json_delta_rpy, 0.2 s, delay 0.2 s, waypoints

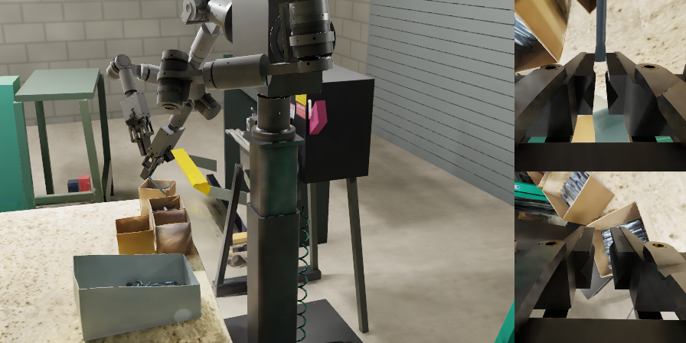R 384 -376 231, -10 57 -81, 58 -63 -51, 13. L 413 -200 208, 39 -39 -84, 71 71 0, 8. Base. Camera 686 1663 889, -31 -89 -34, -94 33 0

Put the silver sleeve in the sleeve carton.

{"right": {"position": {"x": -0.2, "y": 0.0, "z": 0.1}, "rotation": {"roll": 0.1, "pitch": 0.2, "yaw": 0.5}, "grip": 0.20}, "left": {"position": {"x": 0.2, "y": 0.0, "z": -0.1}, "rotation": {"roll": 0.0, "pitch": 0.0, "yaw": -0.1}, "grip": 0.00}, "base": {"forward": 1.7, "left": -19.3, "turn_left": -2.1}}
